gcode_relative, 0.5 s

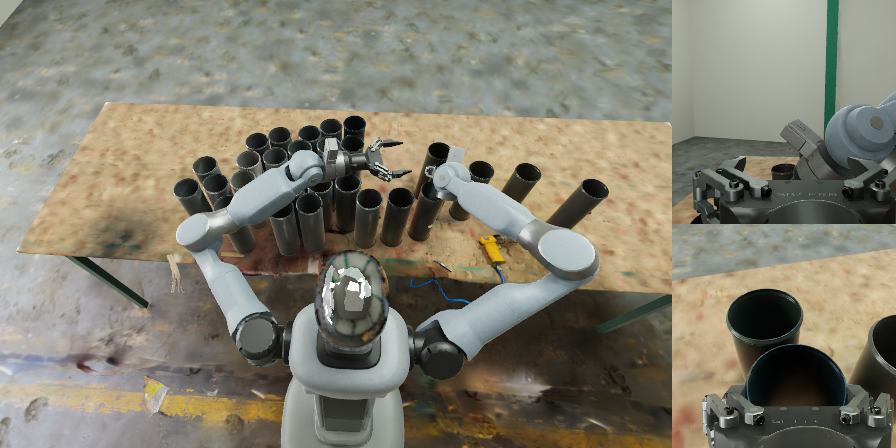R 636 -326 243, 67 -18 -72, -26 -97 0, 87. L 514 -156 457, 20 -98 -2, -98 -20 -6, 103. Camera -198 14 1224, 53 3 -85, 4 -100 -1

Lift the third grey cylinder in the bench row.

T1 G91 G1 X-7.9 Y-10.2 Z65.4 A-0.1 B0.7 C1.4 S46.4
T2 G91 G1 X0.0 Y0.0 Z0.0 A0.0 B0.0 C0.0 S102.9
